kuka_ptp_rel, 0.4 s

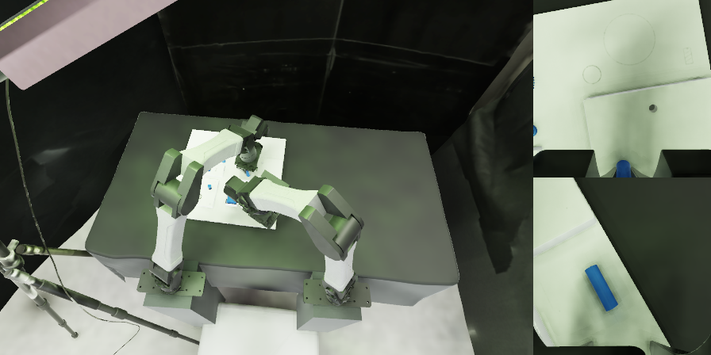R joints 54 104 68 -52 27 87, 220 -12 20, 38 -25 -89, -55 -84 0, 60. L joints -28 119 93 -45 -6 -14, 385 52 39, 34 -6 -94, -23 -97 -2, 13. Camera -170 -43 932, 52 3 -86, 6 -100 1

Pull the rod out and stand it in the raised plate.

R: PTP_REL {A1 0.09, A2 -1.70, A3 2.32, A4 -3.63, A5 0.00, A6 -0.05}
R: GRIP(59.5)
L: PTP_REL {A1 -0.17, A2 -0.08, A3 0.41, A4 -0.51, A5 -0.38, A6 -0.11}
L: GRIP(35.2)
